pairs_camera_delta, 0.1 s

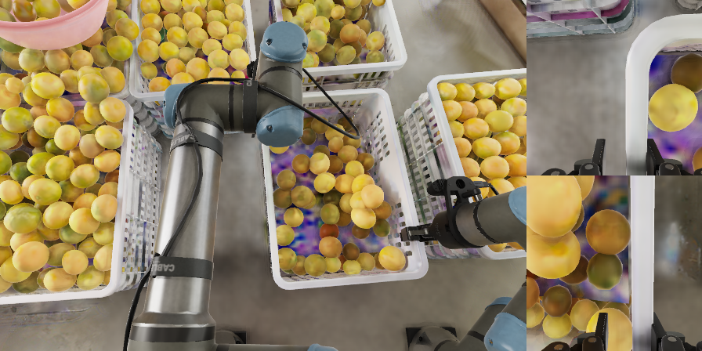R 349 142 679, -14 30 94, 99 -2 16, 35. L -6 -113 757, -13 32 94, 99 -3 14, 36. Camera 958, 1 -29 -96

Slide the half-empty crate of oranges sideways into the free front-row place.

R: position x=-18 y=-3 z=-11 rotation rx=+0.5 ry=-1.1 rz=-0.3 grip=-1 | L: position x=-24 y=-2 z=-14 rotation rx=+0.5 ry=-1.1 rz=-0.6 grip=-1
